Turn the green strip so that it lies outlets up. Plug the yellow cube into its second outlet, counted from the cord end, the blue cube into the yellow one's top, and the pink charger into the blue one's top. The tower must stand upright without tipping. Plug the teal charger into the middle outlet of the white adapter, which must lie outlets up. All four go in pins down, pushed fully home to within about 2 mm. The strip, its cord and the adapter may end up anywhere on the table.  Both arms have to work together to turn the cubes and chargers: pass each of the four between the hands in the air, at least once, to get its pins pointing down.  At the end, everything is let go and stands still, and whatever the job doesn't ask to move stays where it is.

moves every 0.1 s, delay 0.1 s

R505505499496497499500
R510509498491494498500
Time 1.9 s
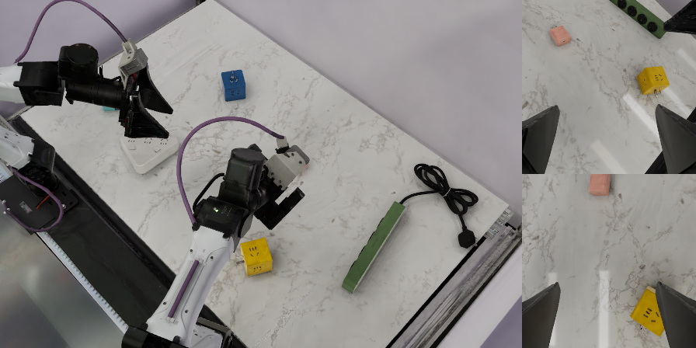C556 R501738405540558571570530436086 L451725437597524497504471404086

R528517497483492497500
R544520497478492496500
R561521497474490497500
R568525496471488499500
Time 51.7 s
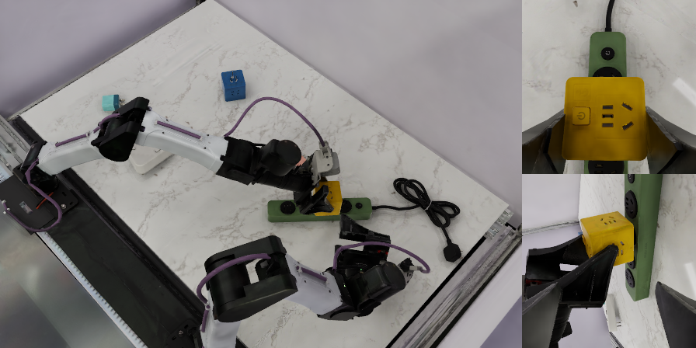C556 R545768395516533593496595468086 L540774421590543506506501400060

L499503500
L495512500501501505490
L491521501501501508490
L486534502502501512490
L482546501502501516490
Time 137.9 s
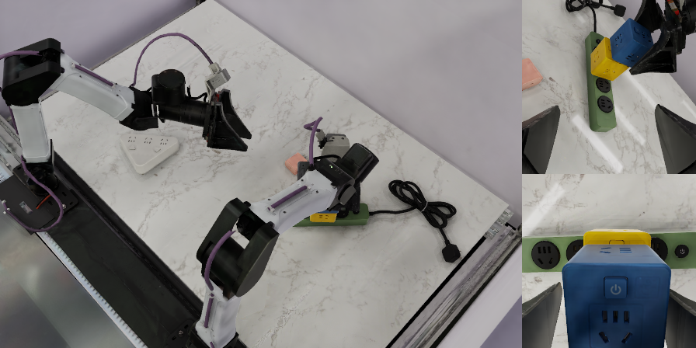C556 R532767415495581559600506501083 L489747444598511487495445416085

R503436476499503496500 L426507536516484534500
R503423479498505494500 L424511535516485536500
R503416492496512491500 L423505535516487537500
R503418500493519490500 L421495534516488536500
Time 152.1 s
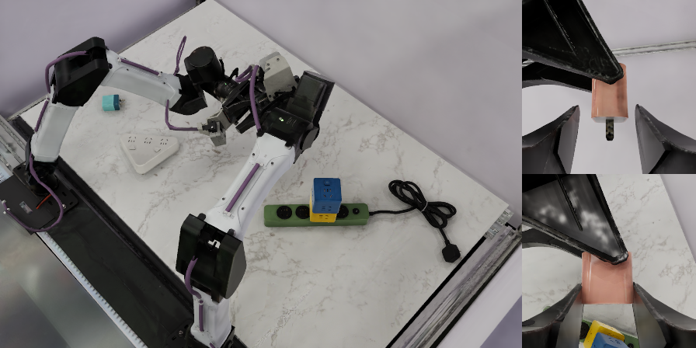C556 R510722440480552583588472539042 L510722443570486430528596508049

hold
hold
hold
hold
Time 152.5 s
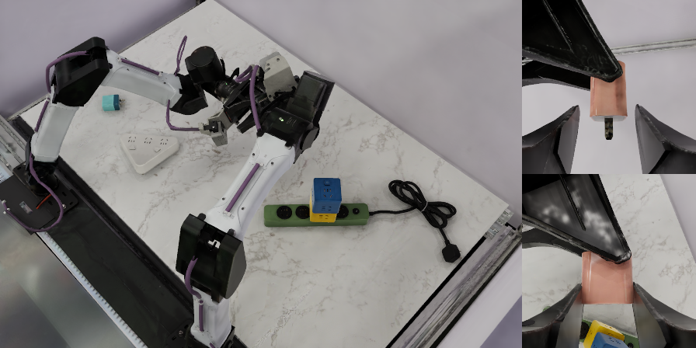C556 R510722440480552583588472539042 L510722443570486430528596509049

L499499499500500500460
L499500499500500500460
L500500499500500500464
L499498499501500499474
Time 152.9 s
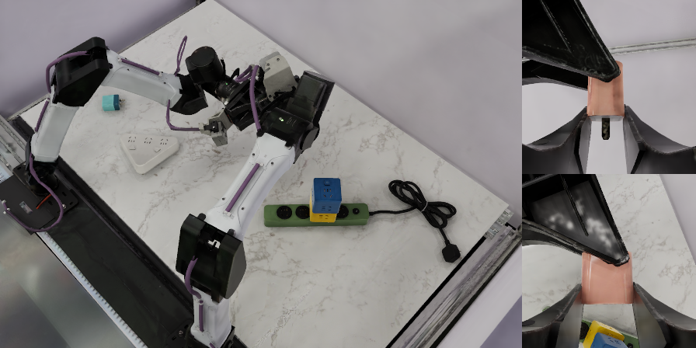C556 R510722440480552583588472539042 L511723443570486430527596508027

L499498499501500499474
L499499499501500499474
L499498499
L499499499
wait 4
R500501500499501500522
R500501500499501500522
R499501496498500501521
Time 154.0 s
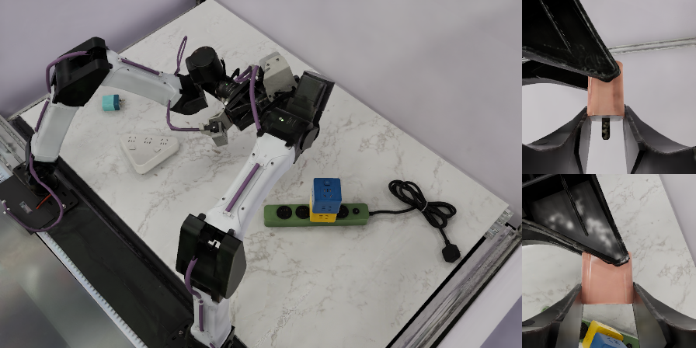C556 R510722441480552583587471539052 L511722443570486430528596510027

R499500492
R498494483498498502500 L499500502
R498489475498497502500 L499499502
R501477468501498502500 L499500502498500502490
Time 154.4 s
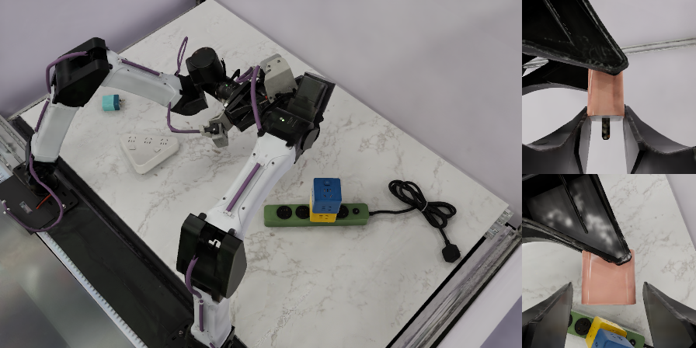C556 R511724439480555581588474539063 L511722442570486430529595511027

R501463465505498501500 L499500502497500502490
R499449469512500502500 L499497502492500506490
R496442473517501505500 L498493502488500509490
R491446476522503512500 L495482500482500512490
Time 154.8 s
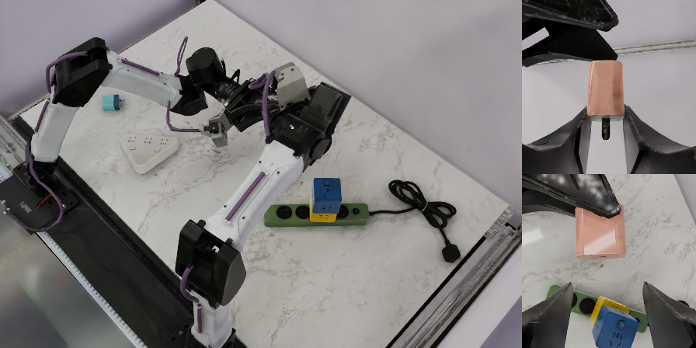C556 R515720430482555582591477535063 L511723442570486430525596507027

R488454477524505519500 L491469497478499514490
R486460477526505527500 L486452492471500516490
R485455478529504531500 L483440488466501518490
R485449477530500532500 L483440486462502520490
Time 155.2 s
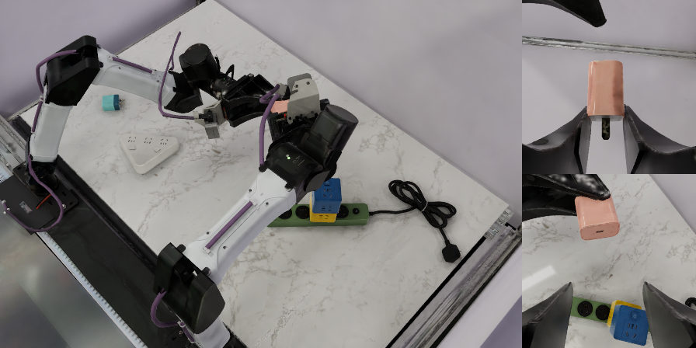C556 R515712421483536592597490522063 L509717441572483433511598487027

R483447476529496531500 L485447489459503522490
R482446475525491527500 L489459492465503519490
R481449474520488524500 L492468495471503515490
R482456481515488520500 L496477497481501510490
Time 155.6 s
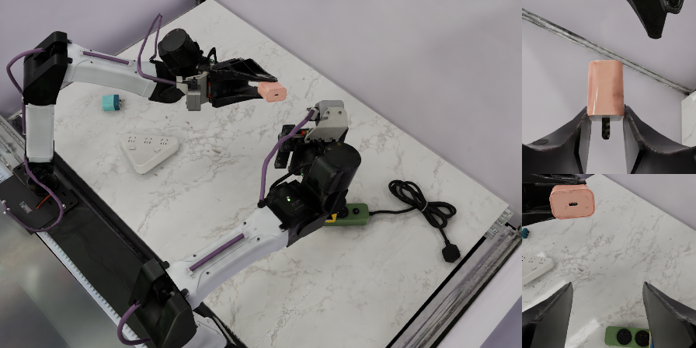C556 R515703413481508598597518518063 L503701437573473437494589455027

R483464488510489516500 L498480498488500505490
R482473501506492510500 L498482499493499501490
R483480512504494505500 L498481499496499498490
R484487518502495502500 L497481499498499497490
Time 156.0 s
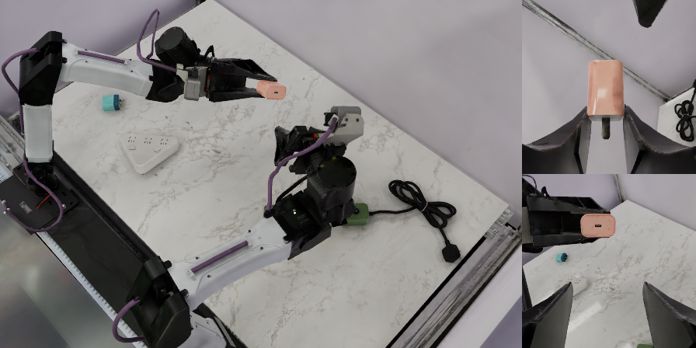C556 R513695411474495596591532526063 L503700436575472440486582445027

R485489520502495500500 L497480499499499496490
R491487514502498499500 L497480499500499496490
R495486508503500498500 L497480499500499496490
R497486504503501498500 L497482499500499496490
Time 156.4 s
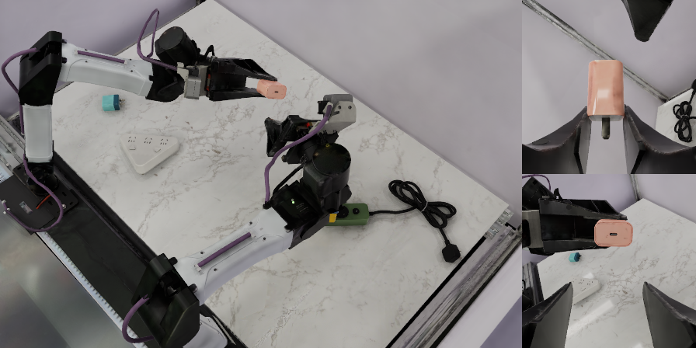C556 R509695415468495594588534532063 L503699436575472440486581444027

R498488502502501498500 L497487499500499497490
R498488502502501498500 L499494500
R498488502502501498500
R498490502502501498500 L502503501
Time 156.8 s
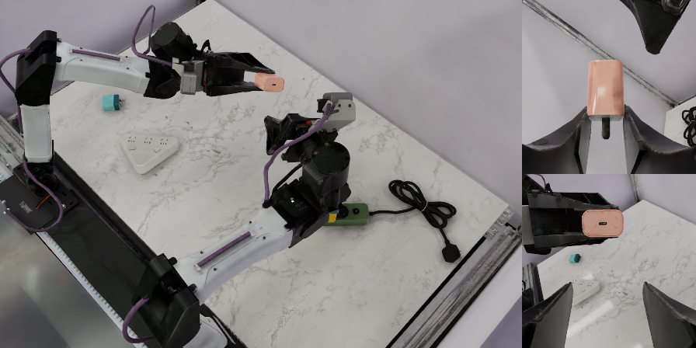C556 R509694416468494595588534532063 L502694436574469441489582444027

R498492502 L502503501
R499496501 L502503501
R499497500 L502503501
L502503501
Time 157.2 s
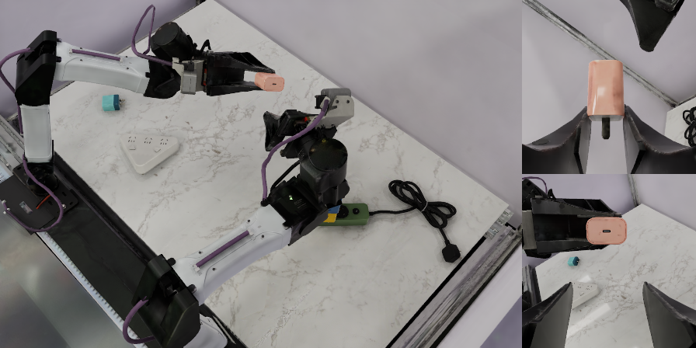C556 R508692416468493595589532532063 L502694436575469441489582444027

L502504501
L502504501
L501504500
L501504500
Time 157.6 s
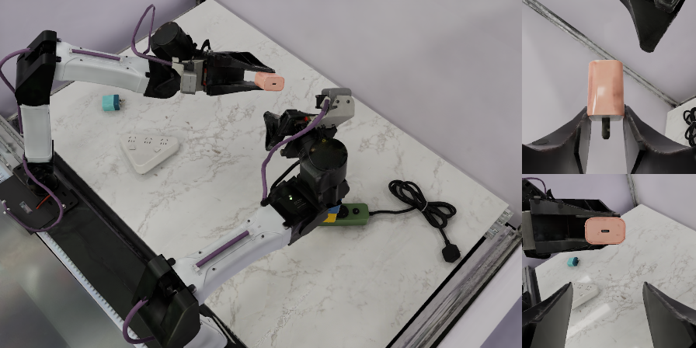C556 R508692416469493595589533532063 L502694436574469441489582444027

L501504500
L501504500
L501504500
L501504501
L501504500
R499498503500499501500 L501504500
R498498506500498502500 L501503500
R497498514500497503500 L501504500
R499500521499497505500 L501503501
R501502528498498505500 L501504500
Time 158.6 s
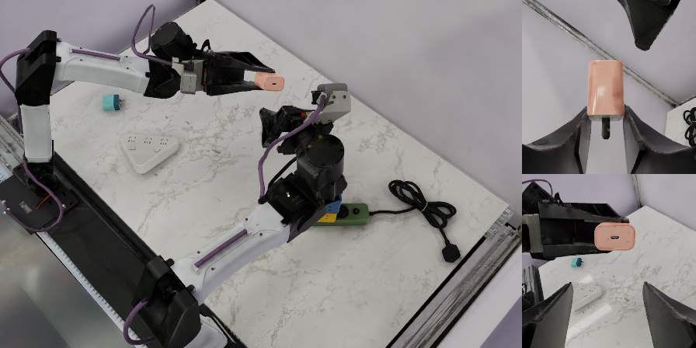C556 R506690418466493594588532534063 L502694436574469441489582444027

R502503531498499505500 L501503500
R500503531498500503500 L501503500
R498504529498501503500 L501503500
R498505526498501502500 L501503500
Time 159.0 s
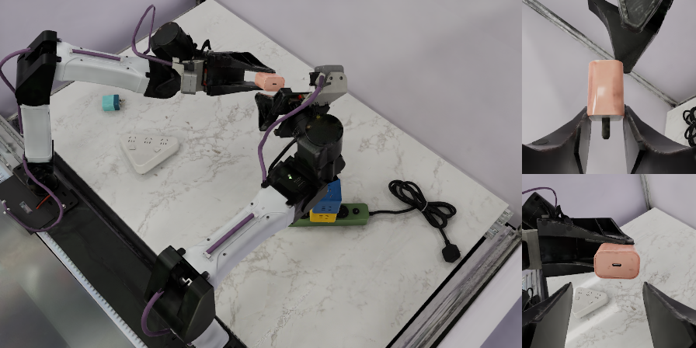C556 R504689426463492592586535538063 L502694436575469441489582444027

R499506524
R499507519 L500502499
R498507516499499500500 L500502498
R500506510 L500502498
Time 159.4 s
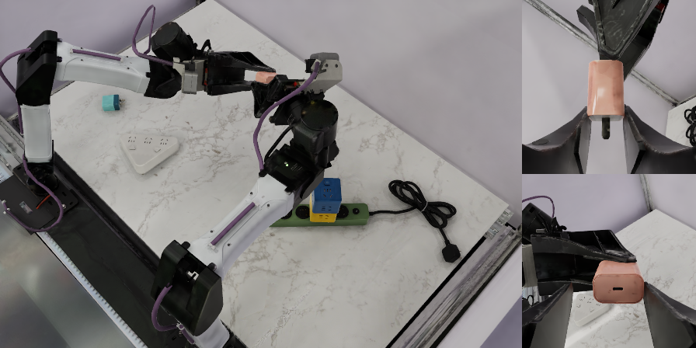C556 R502689432464493593585537536063 L502694436575469442490582443027

R501505507 L500502498
R502505505 L500502498
R502506504 L500502498
R502506504
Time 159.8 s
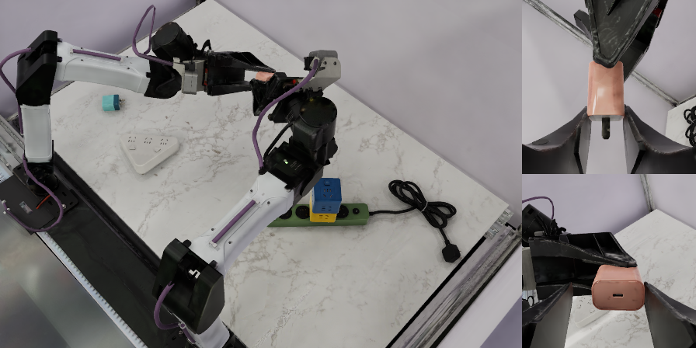C556 R502689433464493593585537536063 L502694436575469441490582444027

R502506504
R502505504
R502503502
R501501501
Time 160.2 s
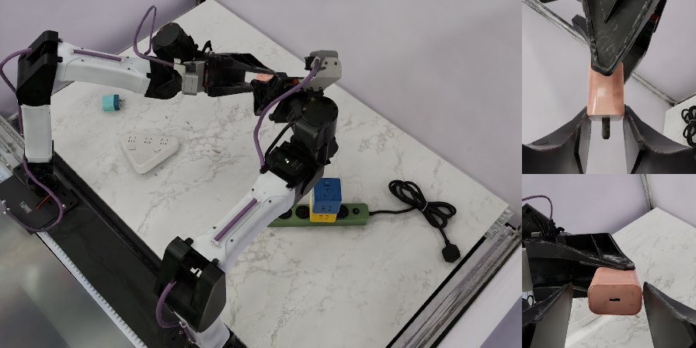C556 R502690434463493593585538536063 L502695436575470441489582444027

L499498501
R499498499 L499498501
R499498499 L499498500
R500498499 L499498501
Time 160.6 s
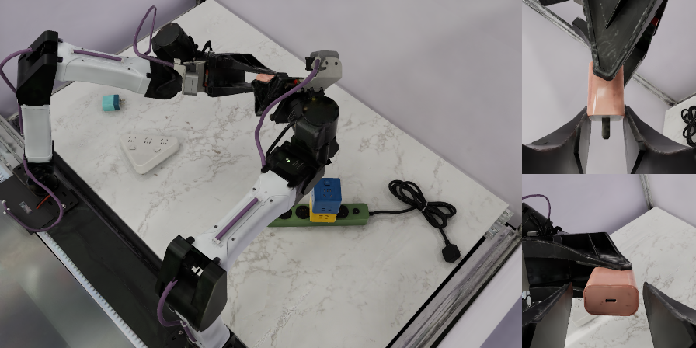C556 R502691434463494593585538536063 L502695436575470441488582444027

R500498499 L499498501
L499498501
hold
L499498500
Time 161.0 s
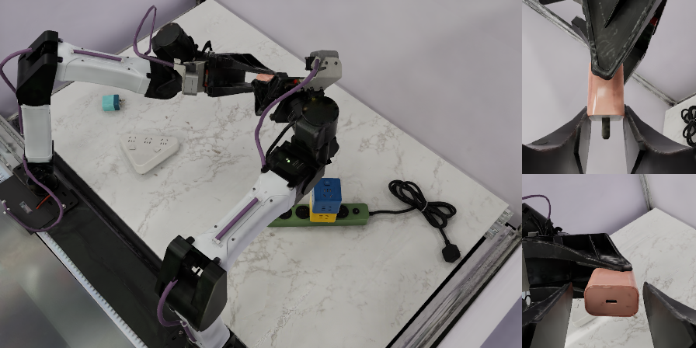C556 R502690434463493593585537536063 L502695436575470441488582444027

R500499499500500500460
R500499499500500500460 L499498500
R500499499500500500460
R497499499500499501460
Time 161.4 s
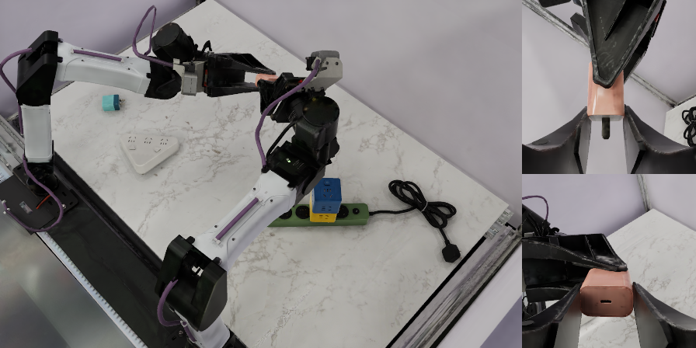C556 R503691435464493593586537536044 L502695436574469440489582444027

R497499499500499501460
R497499499500499501460
R497499499
R497499499
R498499499
R498499499
R498499499
R498499499
R498499499 L500500501500499500521
R498499499 L500500501500500500521
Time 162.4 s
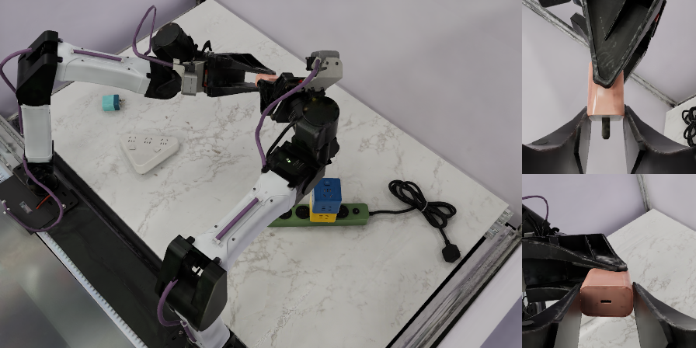C556 R503691435464493593586537536044 L502695436574469440489582444027

R498500499 L497499502500500499519
L493498502
R503502501 L484499507500502497500
R504502501 L475497511501503495500
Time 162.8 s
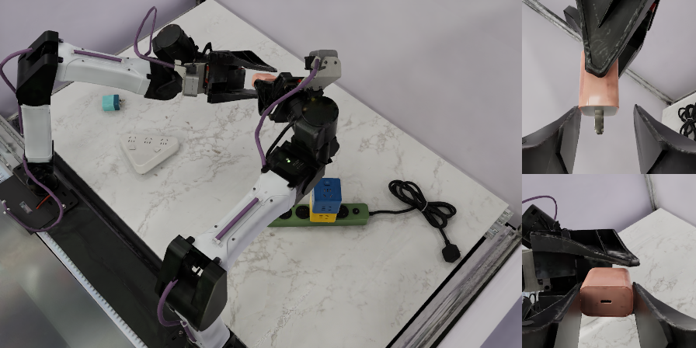C556 R501690434461493592584538539044 L502697436575471441487581443047

R504504501499503499490 L467497518501502495500
R505505502499503499490 L464501523502502496500
R510514500496506498490 L472509517504502498500
R515523499492509497490 L483516509506502500500
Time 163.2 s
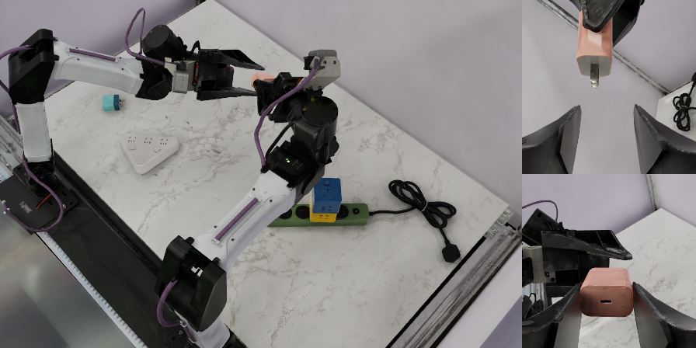C556 R501690434461493592584537539044 L496702443577471443487580442047

R523534493486514494490 L501532494508503505500
R531544488481518492490 L514547484510503508500
R539555483474520488490 L526562474511505512500
R546561478469521484490 L535578465512508516500
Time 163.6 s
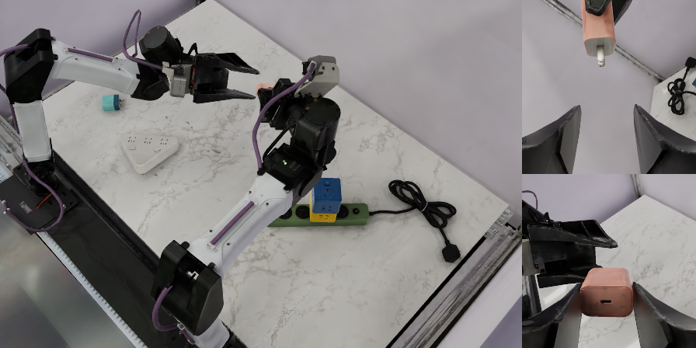C556 R504697432469503595589536527044 L495709444578478442484583446047

R548563474464518481490 L541589464512509519539
R547568472459514480490 L542584466514510518539
R547574471454507481490 L539573468514511515527
R545578469451502482490 L537566468514511513500
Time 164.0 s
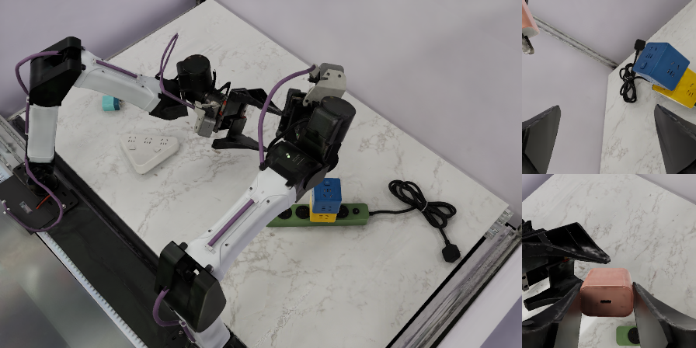C556 R516708428490533594598522503044 L506735433576500435462582456085

R540575466452497484490 L531553473512510510500
R535569464454494486490 L525543477509509507500
R527556471464493489490 L516525485506507503500
R523544480474493492490 L511511490503506500500
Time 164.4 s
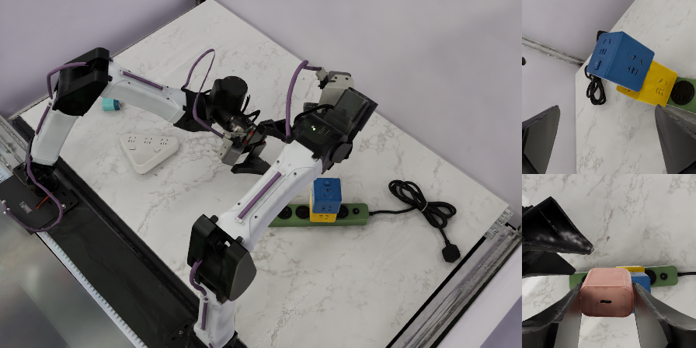C556 R529725424499567574600505497044 L516752426570516430450580468085

R513536484483495496490 L506502493502505498500
R508529488489497498490 L505498494501504497500
R503522490492498500490 L504498493501504497500
R501522490494498502490 L504498493500504497500
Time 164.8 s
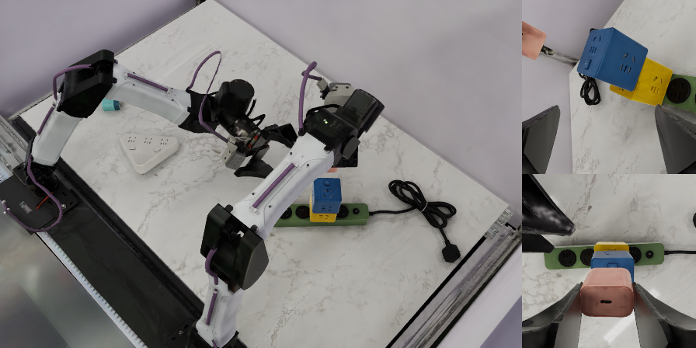C556 R533734421500578563600500500044 L517754426569519430448580470085

R502514493496499501490 L504498493500504497500
R502511494497499501490 L503498494500504497500
R502506496 L501498494500504498500
R503505496 L500496496500503498500
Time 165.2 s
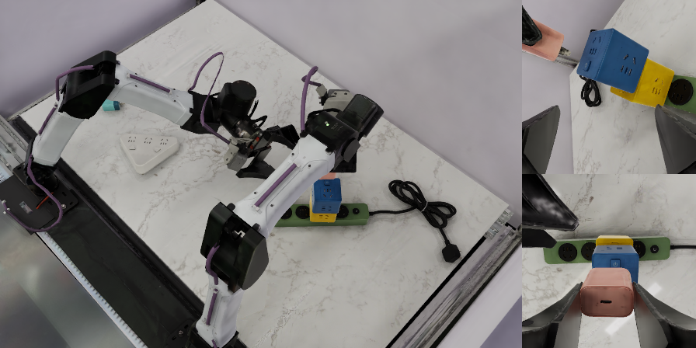C556 R532737420499580560600501501044 L518755425568519430448580471085

R503505496 L500495497
R503505495 L499497498
R502505496 L499498499
R501505497
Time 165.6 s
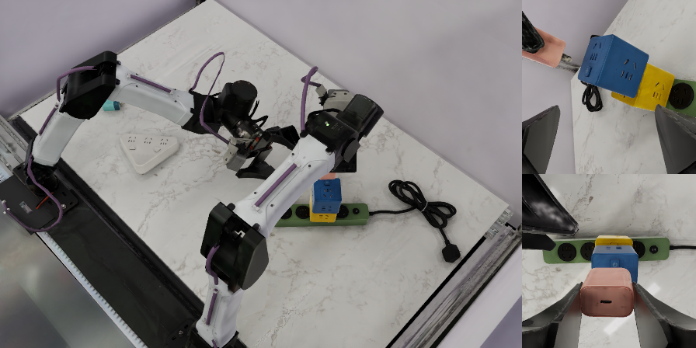C556 R532738419499580560600501502044 L518754424567518428449581472085

R501503498
R501502498
hold
hold
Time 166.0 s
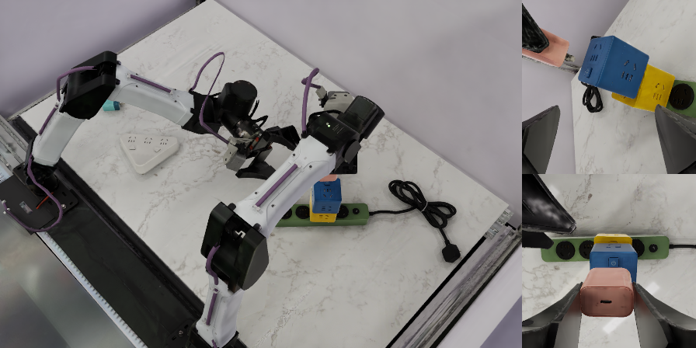C556 R533738419499580560600500502044 L518754424567517428449581472085

hold
R499501500
R499501500
R499501500
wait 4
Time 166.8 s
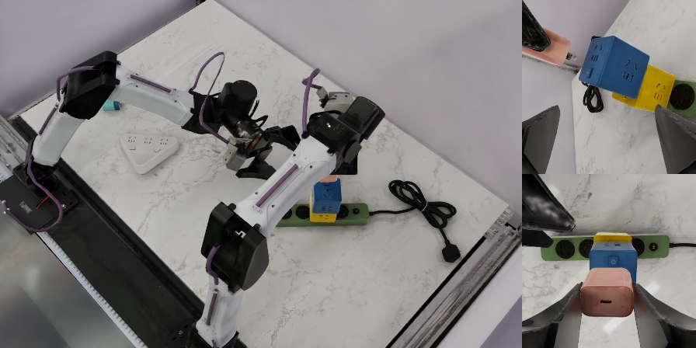C556 R533738419498581559600501502044 L518753424567517428449581472085

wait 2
R500502500499500501490
R501503499
R503505497499501502490
R504505496
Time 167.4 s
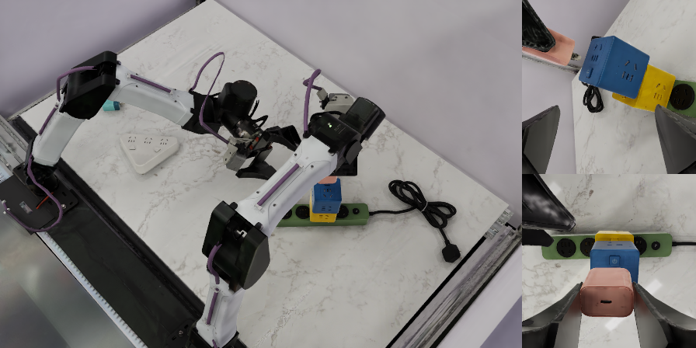C556 R533740418497581558600502502044 L518753424567517428449581472085

R505506496499502502490
R503508496
R502510497
R501510497
